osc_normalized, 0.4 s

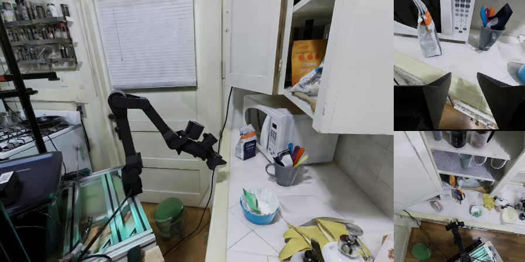R 377 -88 77, 82 -27 -51, -28 -96 6, 50. Camera -73 -691 510, 45 82 -36, 87 -50 -4

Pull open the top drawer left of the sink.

[-0.582, -0.083, -0.247, 0.016, 0.441, -0.171, -0.17]
